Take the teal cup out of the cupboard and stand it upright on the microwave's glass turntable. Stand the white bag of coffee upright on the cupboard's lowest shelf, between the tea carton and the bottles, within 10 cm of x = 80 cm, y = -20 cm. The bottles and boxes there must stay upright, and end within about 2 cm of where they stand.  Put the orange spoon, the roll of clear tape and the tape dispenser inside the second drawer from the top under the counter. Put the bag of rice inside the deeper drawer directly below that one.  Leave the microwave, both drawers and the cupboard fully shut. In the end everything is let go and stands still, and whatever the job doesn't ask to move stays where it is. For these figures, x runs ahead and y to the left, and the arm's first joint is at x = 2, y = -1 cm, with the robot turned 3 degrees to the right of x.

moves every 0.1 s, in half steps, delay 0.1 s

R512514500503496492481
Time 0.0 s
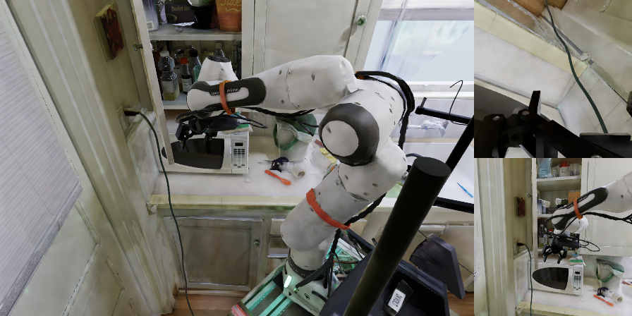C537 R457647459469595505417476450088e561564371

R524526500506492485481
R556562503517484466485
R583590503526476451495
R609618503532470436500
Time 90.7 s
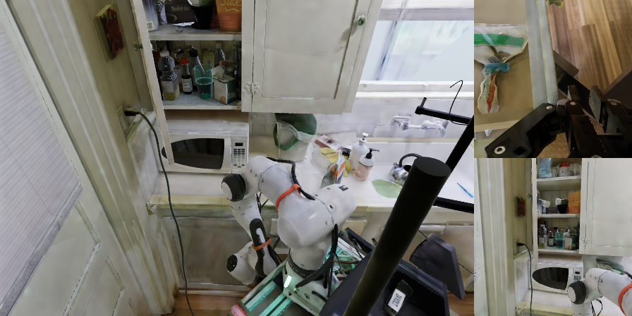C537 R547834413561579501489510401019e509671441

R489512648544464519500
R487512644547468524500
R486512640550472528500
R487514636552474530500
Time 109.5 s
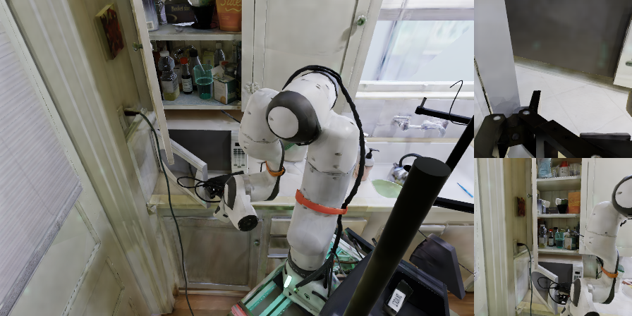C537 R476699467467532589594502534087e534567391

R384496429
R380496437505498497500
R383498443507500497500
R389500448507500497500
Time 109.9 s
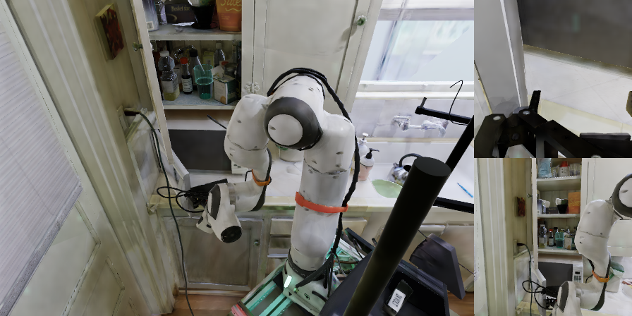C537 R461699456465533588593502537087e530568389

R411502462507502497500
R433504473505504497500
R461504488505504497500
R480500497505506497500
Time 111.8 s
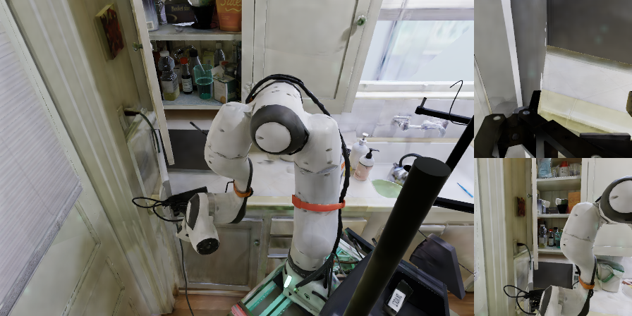C537 R447699450466531589593499536087e521571388

R604440549502504502500
R606410569503504505500
R597378592505506507500
R586362607505508507500
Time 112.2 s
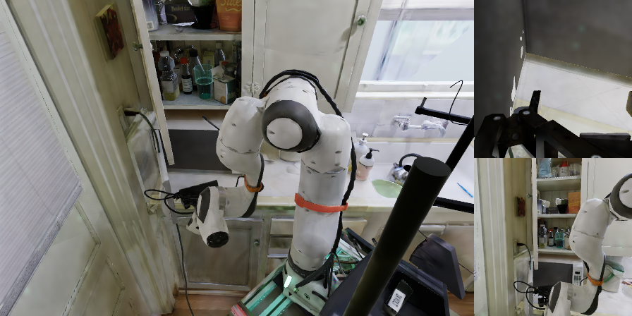C537 R459693458471528591595498531087e530568387

R569350612505510507500
R553346612505510505500
R529340614508510503500
R506336618508510503500
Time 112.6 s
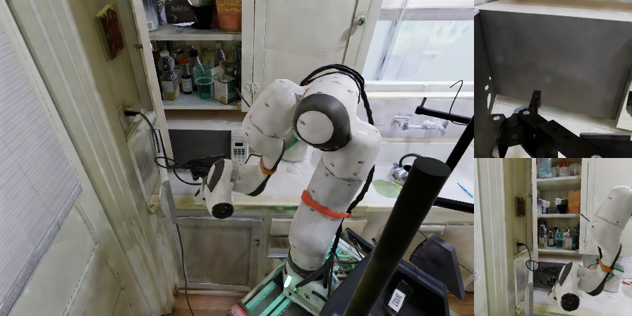C537 R469669478480522595598499521087e548564383

R491340622508510503500
R485350623506512503500
R481374635502514502500
R475396644498514502500
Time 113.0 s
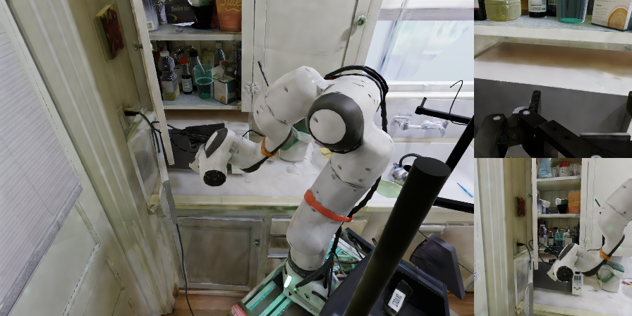C537 R468646494486515598599500515087e554564381

R469428657496514499500
R466454667494514499500
R466480640494510499500
R468496614494506499500
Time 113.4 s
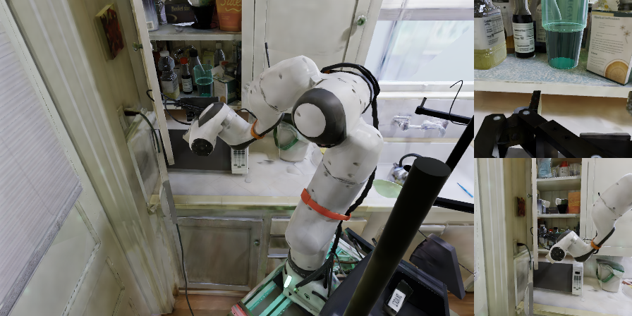C537 R465631514494513599600500506087e549564386

R474506573494502499500
R483510542494498499500
R492508523494498501500
R500506512494496501500
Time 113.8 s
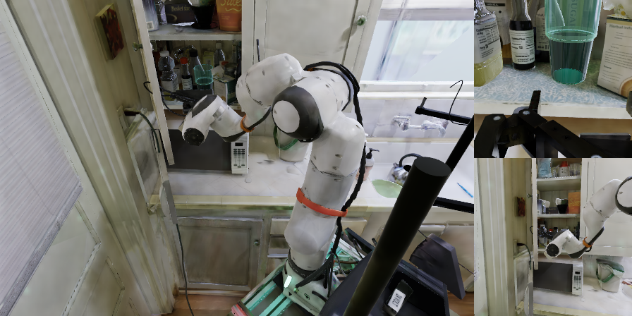C537 R461631525498513599600500502087e541566393

R503506509494496501500
R505506509494496501500
R505504509
R503502505
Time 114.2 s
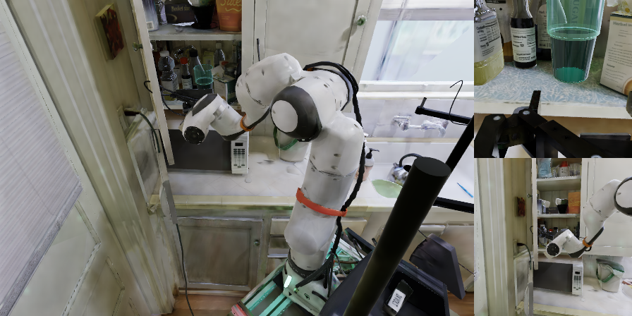C537 R461631526497515599600500503087e540566393

hold
hold
hold
hold
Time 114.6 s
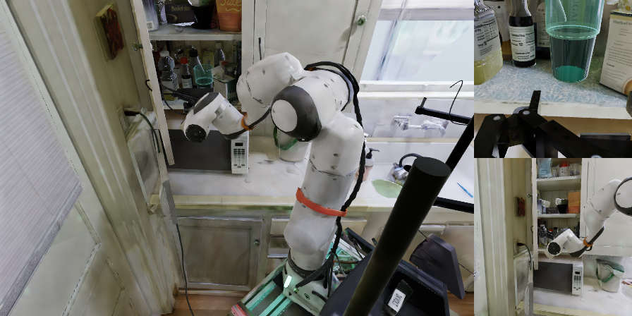C537 R462632526496516599600501504087e540566394

hold
R498498510
R497498522
R494498554500502498500
R489500583
R487504605500506498500
R486508617500508500500
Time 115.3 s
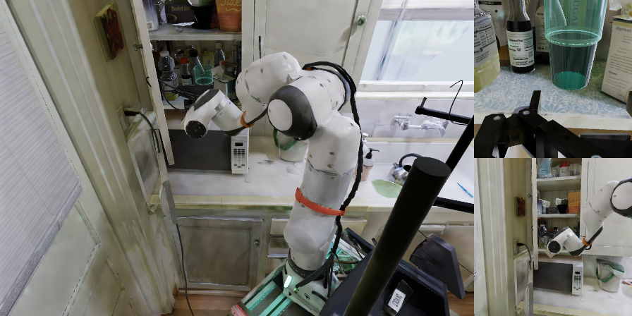C537 R462630534497516599600500503087e537568397

R483510609500510500500
R483510596500512500500
R482510578500512500500
R482508566500512500500
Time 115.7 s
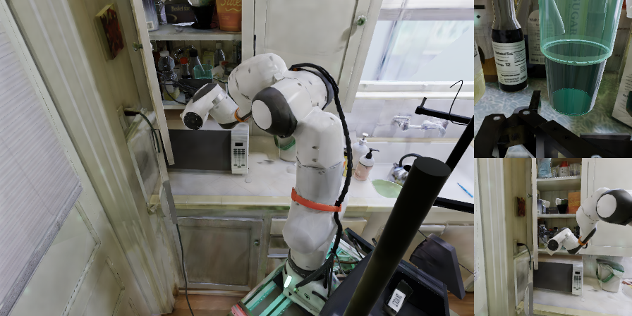C537 R461630546502516599600500498087e531571404

R484506560500508500500
R489504559500508500500
R489504557
R490506553
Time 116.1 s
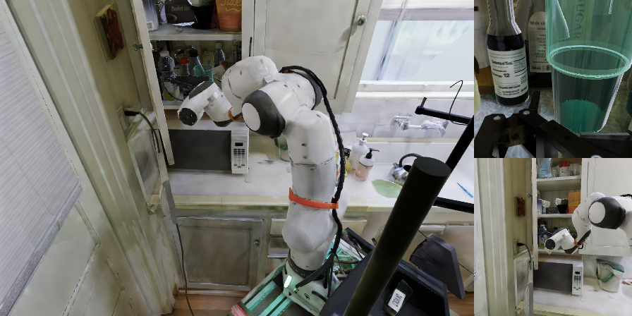C537 R460631553505515599600499495087e526575409

R487506543
R487508532
R488506522
R492506515
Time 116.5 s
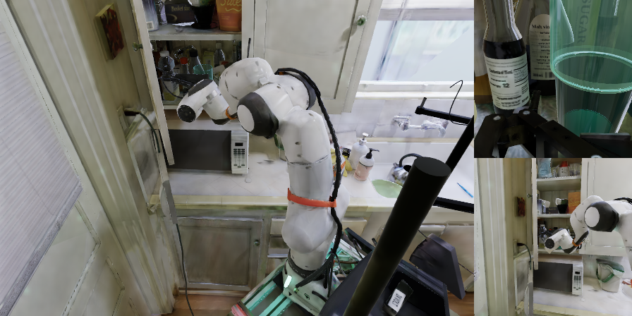C537 R458631559506515599600499494087e523577412

R494506511498500502460
R497506508498500502460
R499506508498502502460
R499506506500502502460
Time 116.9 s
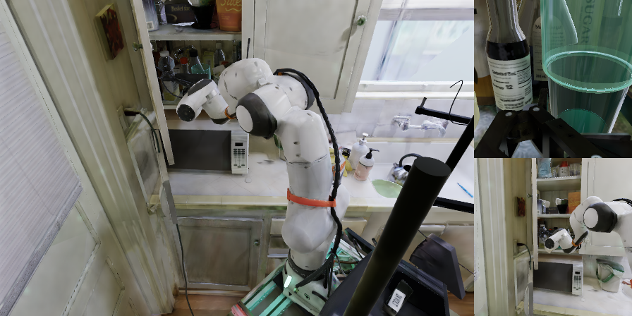C537 R458631559506516599600500494071e523578413

R499506506500502500460
R499506504500500500460
R500506502500500500460
R502506500
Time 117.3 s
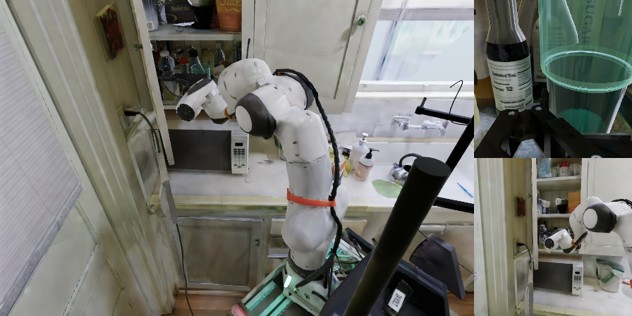C537 R458631560506516599600500494071e523578413

R502506500
R502506500
R502506500
R502506500
R502506500
R502506500
R502506500
R502506500
R502504500
R502504500
R502504500
R500504500
R500504500
R500504500
R500504500
R500504500
R501500496
R499496494
R498488471500498500490
R498482451500494500490
R494480410500488500490
R492476371500480500490
R494476335500474500490
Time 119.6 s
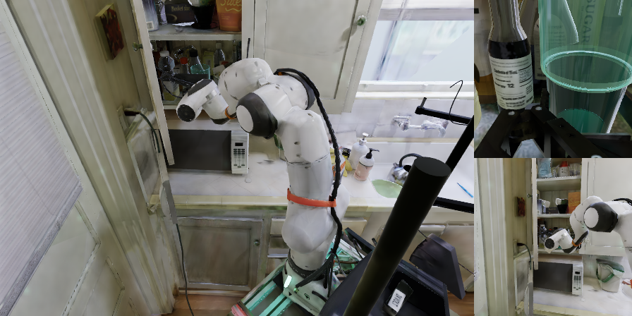C537 R457631557504516599600499496071e524577411

R499474314500472502490
R511478301500472502490
R522480297502472502490
R527506304504476503490
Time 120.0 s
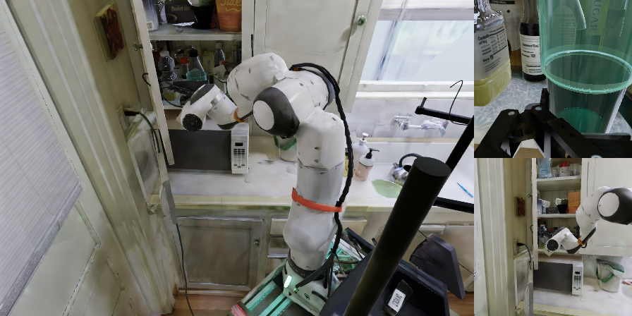C537 R455631534490518598599500510071e535569399

R532530311504480503490
R527578340504486503490
R521604370510492502490
R509620406514496502490
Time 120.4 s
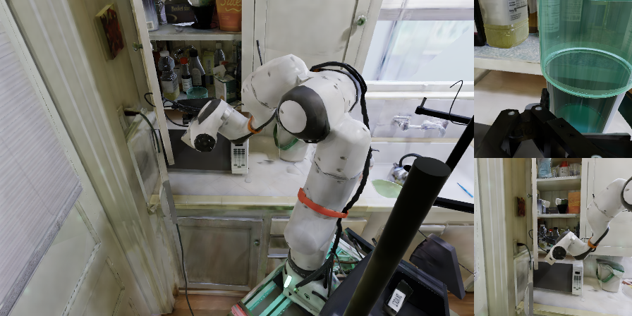C537 R458643514482522596598500518071e543565391

R496630435514498502490
R483640457514498504490
R474646474514498504490
R466648486515496504490
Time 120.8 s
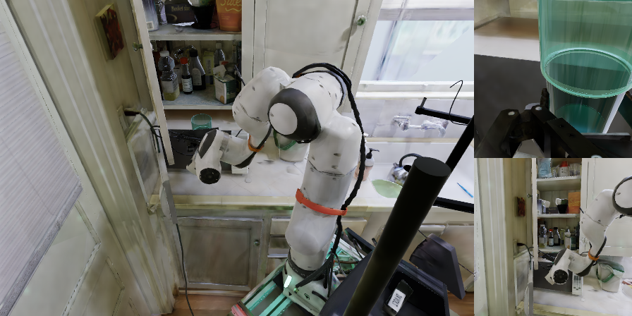C537 R461669503483522596598499518071e536568394

R460646494515494504490
R451626515515494504490
R442606533513494506490
R435564569513498506490
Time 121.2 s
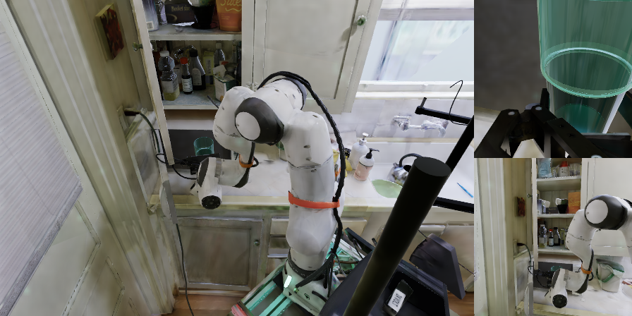C537 R462696501484522596599499517071e518577404

R432532597515498506490
R434496625515502506490
R438476646513502506490
R442468647512504504490
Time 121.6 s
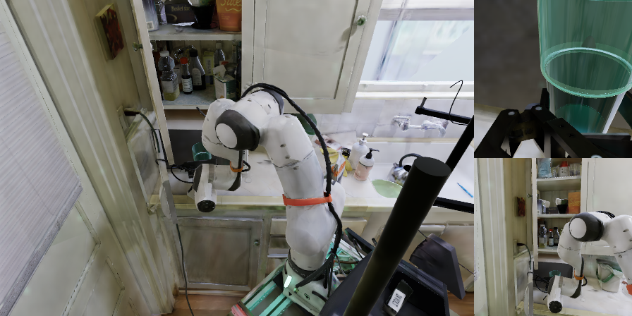C537 R456707516487520597599500514071e507589414

R441466643508502501490
R440468638508502499490
R438470636506504499490
R441474628506504499490
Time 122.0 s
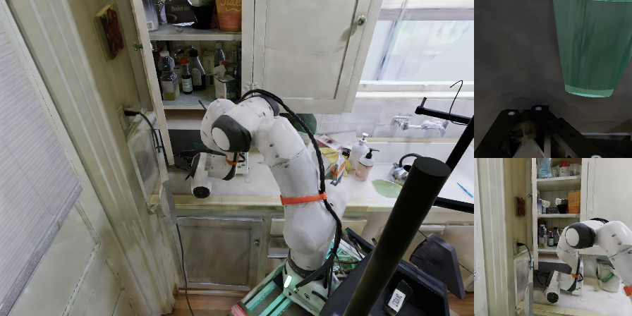C537 R454707533490519598599501510071e505597421

R444480623507506497490
R450488597507506497490
R453494578505504497490
R458498550
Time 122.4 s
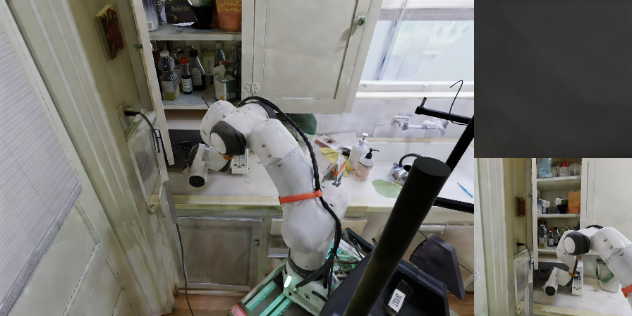C537 R450706549493517598600501507071e503605428

R464500533
R471500518
R474500508
R477500503498500498517
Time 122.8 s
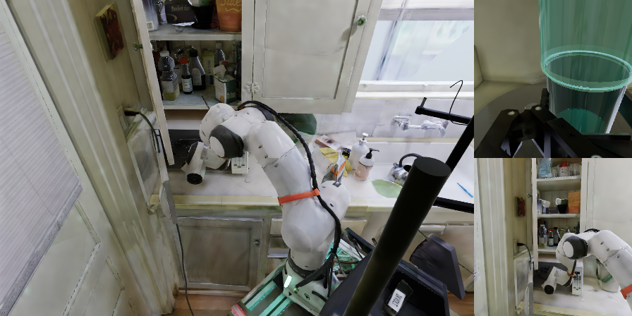C537 R448706555494515599600501506071e502609430

R478500501498500498517
R478500499498500498517
R478492501500500498510
R477476504
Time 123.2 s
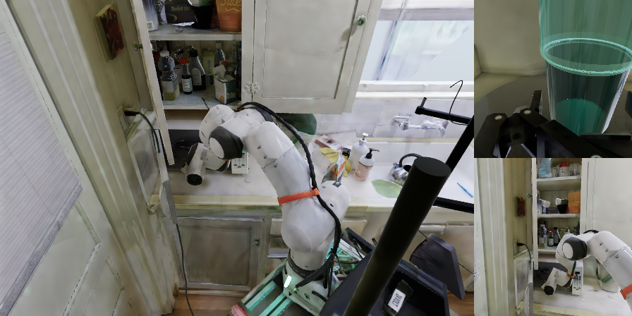C537 R448710554494518598600501506087e502611431

R479468505
R488472502
R496482499
R503490496
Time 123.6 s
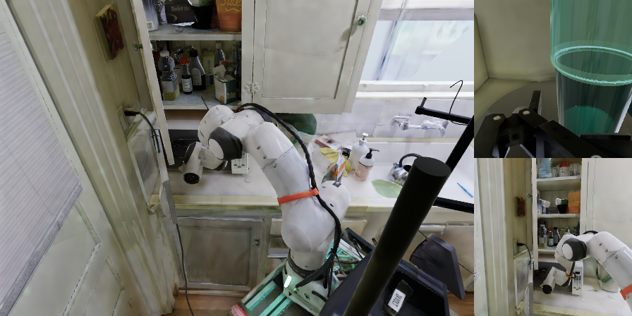C537 R445707555494516599600500506087e501612431

R505494495
R505494495
R505496493
R505496493
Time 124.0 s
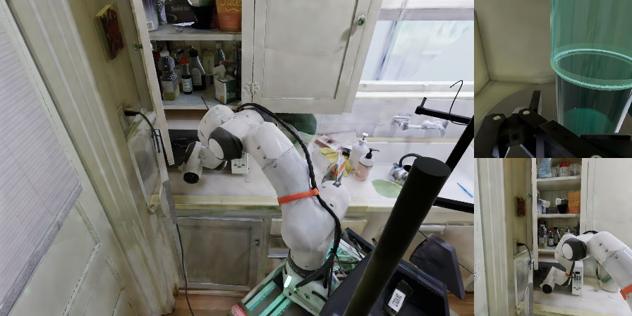C537 R445707556494516599600501506087e501611431

R507498493
R505500495
R503500496
hold
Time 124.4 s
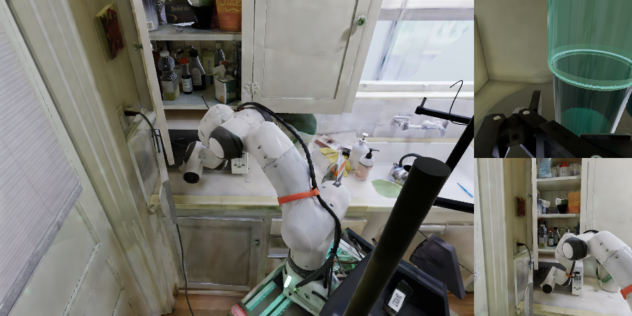C537 R445707555494516598600500506087e502610430

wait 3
R501498492
R501498484
R505498458
R506494438
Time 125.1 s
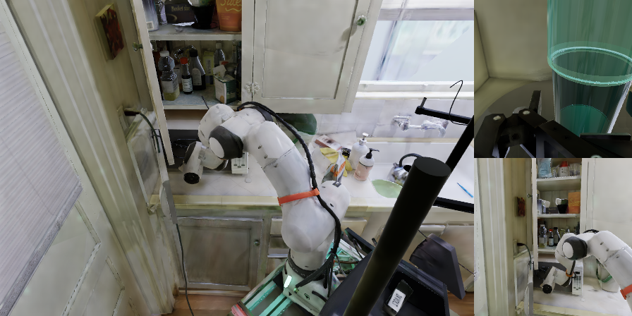C537 R445707553494517598600500506087e502609430

R511490403502500500500
R518486375502498502500
R527478342499494504500
R534472321497492504500
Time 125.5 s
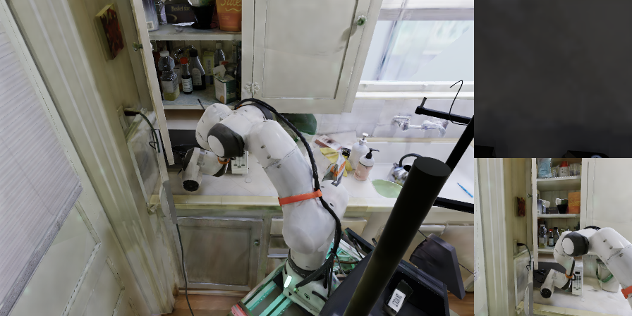C537 R445708541493517598600498508087e501603424

R541464314493488503460
R547458315491484503460
R551454316489480504460
R554450314487476504460
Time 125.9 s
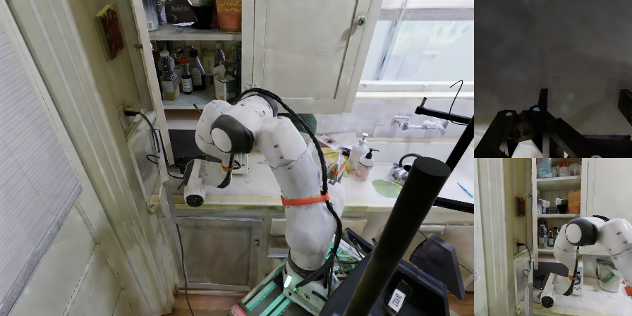C537 R450706511486523596599497515064e507589412

R548448311487476504460
R542450308487478504460
R531454306489484504460
R525460305489492504464
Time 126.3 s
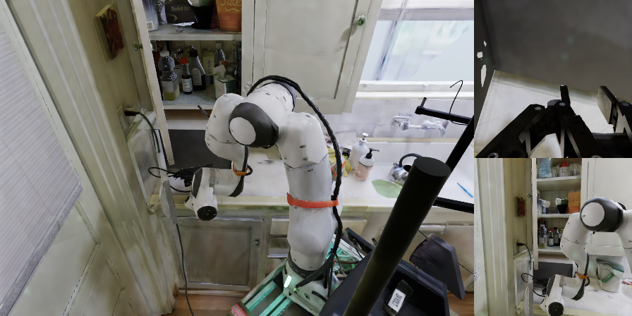C537 R455702486478530593597497524031e516577401

R516464306491498505473
R511464311494502501483
R496466319496504499493
R483468327496506499500
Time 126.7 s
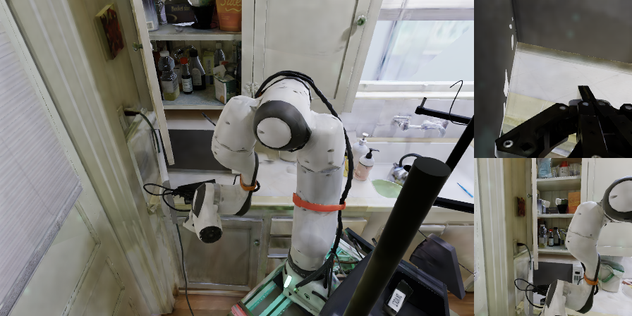C537 R457700455476536590597500526000e525570389

R448474342498510502500
R419478356500512502500
R385486381502514502500
R358498401502516500500
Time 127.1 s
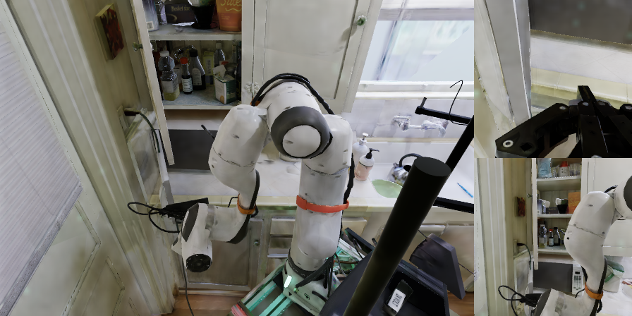C537 R452696430479538590597500522000e526569381

R334512433500520498500
R320522458500522498500
R329528507500522498500
R343532544500520498500
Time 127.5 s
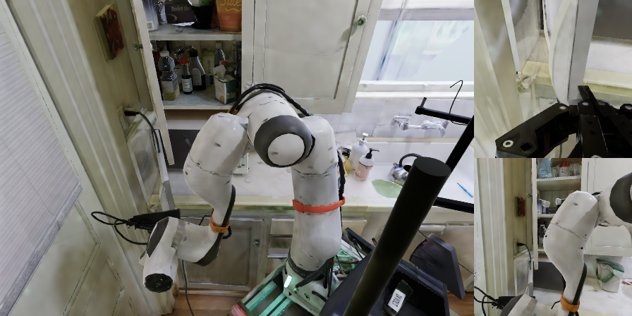C537 R432692418484537591599501517000e515574379

R372530583500518498500
R394526609500516498500
R417518602500512498500
R432514584502506500500
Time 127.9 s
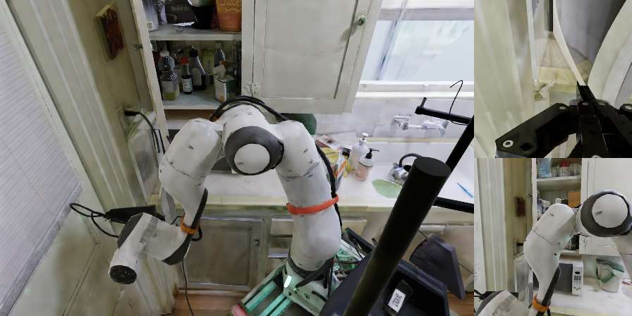C537 R417695427492538592600500509000e503582382

R446514550
R456514525
R462512512
R464510511
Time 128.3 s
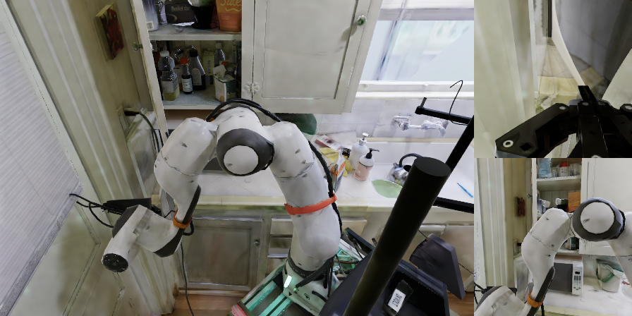C537 R413695434495537593600499505000e499585385

R466510511
R472510510
R480510509
R489506506
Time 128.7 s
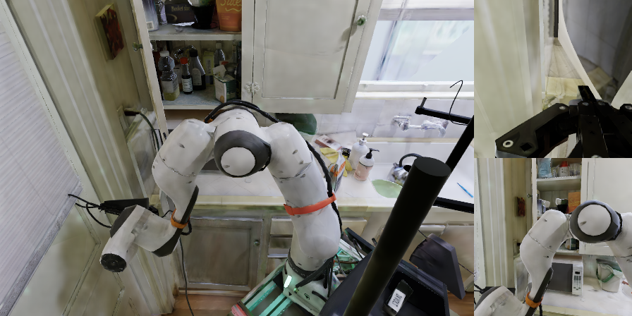C537 R410696435493537593600500507000e498586386

R496502501
hold
R502496498
R504496499
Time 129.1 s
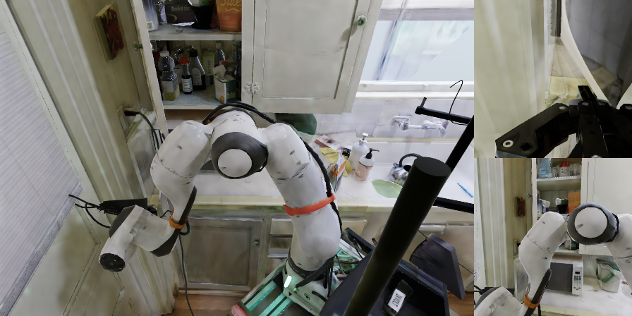C537 R409697436493537593600500507000e497587386

R504496499
R504496499
R504496499
R504496499
R504496499
R504496499
R510496502
R515496504500502500500
R532496515500504500500
R547498524498508500500
R565498535498512500500
R578498543498516502500
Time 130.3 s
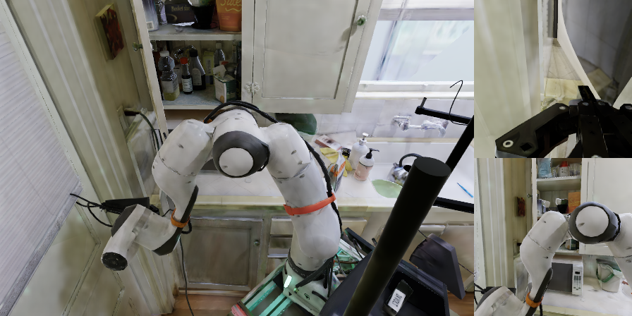C537 R411696437494537593600499506000e498586386

R598498556497524504500
R613498566497530504500
R624496574499536504500
R629494583499538504500
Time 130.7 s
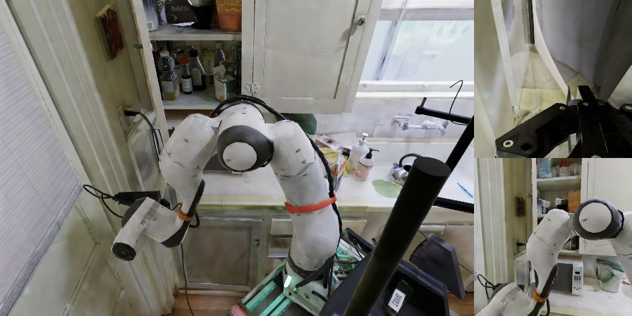C537 R423696446503536593600498498000e501584388

R634494590501536506500
R637492594501534506500
R637492596501524504500
R634492600501516504500
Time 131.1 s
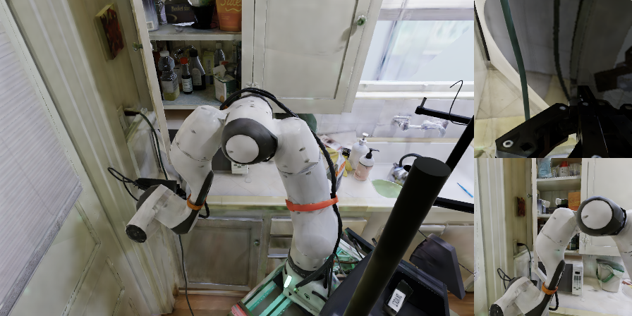C537 R440695460517535592599497483000e506581392

R626492603501504506500
R621490608503498507500
R610490612503490507500
R599490615503484507500
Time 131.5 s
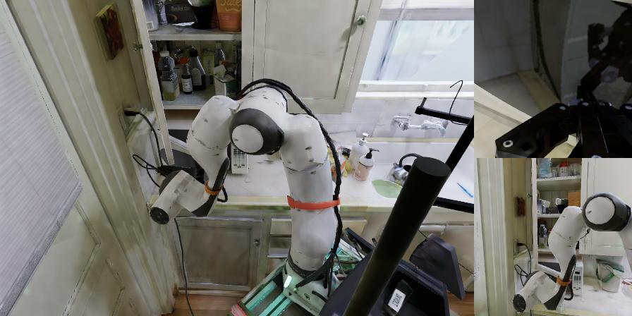C537 R457695477519534592598497481000e513577396

R585492617503480507500
R575494617503476507500
R560494607503478507500
R550496597503480507500
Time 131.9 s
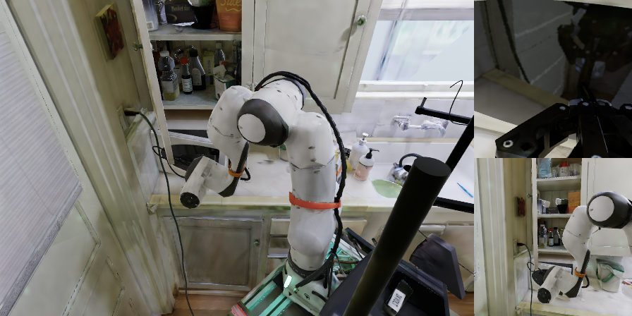C537 R469694496508533594600497492000e520574400

R531496576503488507500
R517498557503492507500
R504498541501496506500
R492500535501498508500
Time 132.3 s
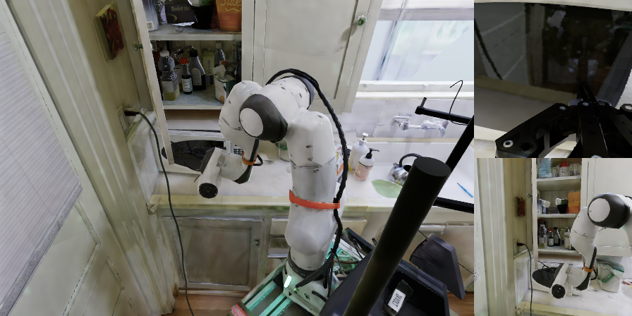C537 R475694507501531595600497500000e523574404

R491500531501500508500
R491502531501500508500
R493506529501500506500
R493508529501500506500
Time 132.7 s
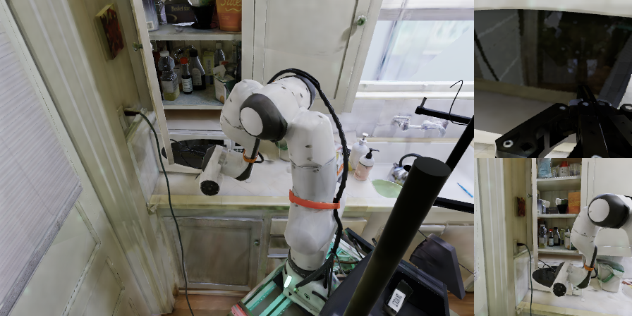C537 R475692509500531595600497501000e523574404

R494510525499502506500
R494510523499502506500
R495510521499502506500
R495510519499502506500
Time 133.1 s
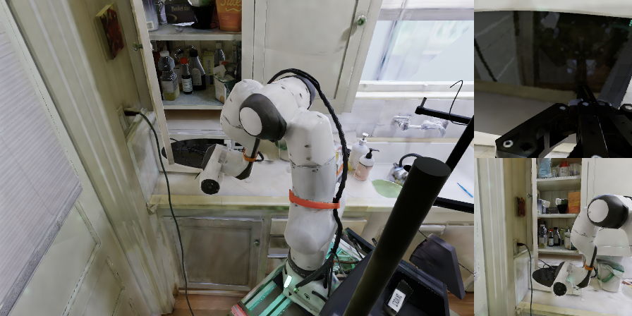C537 R475692511500531595600497501000e523574405

R495510517499502506500
R495510517501502506500
R496508515
R496508512
